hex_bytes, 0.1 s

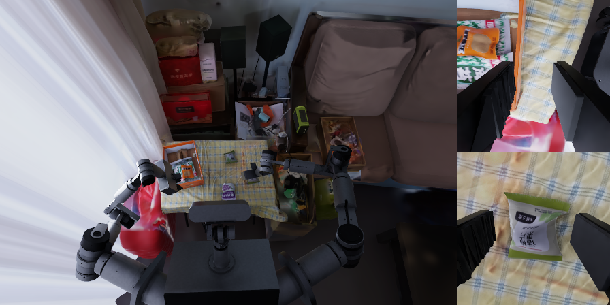R 132 1261 560, -9 93 35, 97 0 25, 68. L -242 1170 465, 28 95 9, 31 0 -95, 32. Camera 1307, 0 88 48, 100 0 0

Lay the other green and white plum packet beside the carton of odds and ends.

8EC76681A7EF83F81B0848008008008008008008E6
